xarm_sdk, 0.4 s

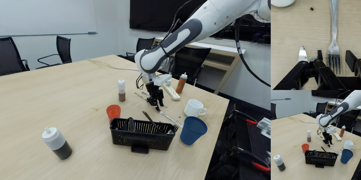R 552 78 36, -56 5 -83, 6 100 2, 46. Camera 409 534 465, 49 -66 -57, -78 -62 4
arm.set_servo_cartesian([552.5, 77.5, 35.5, 178.8, -34.4, 177.3])
arm.set_gripper_position(449)

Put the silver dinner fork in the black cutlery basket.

arm.set_servo_cartesian([556.5, 83.5, 18.4, 179.4, -36.3, 173.9])
arm.set_gripper_position(446)
